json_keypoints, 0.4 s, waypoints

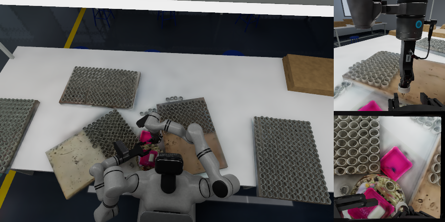R 293 94 165, 0 -1 -100, 64 -77 1, 4. L 246 153 195, 57 -68 -46, -77 -64 0, 51. Camera -111 2 1315, 49 3 -87, 6 -100 0
{"right": {"points": [292.5, 94.5, 284.7, 285.3, 103.0, 164.6, 300.6, 84.7, 164.8]}, "left": {"points": [177.4, 234.5, 250.2, 218.5, 130.0, 195.0, 272.8, 175.3, 194.9]}}

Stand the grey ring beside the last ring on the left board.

{"right": {"points": [291.9, 95.5, 285.7, 285.5, 103.2, 165.7, 298.3, 87.8, 165.7]}, "left": {"points": [184.7, 223.6, 245.8, 226.7, 119.5, 190.9, 280.3, 164.6, 191.0]}}
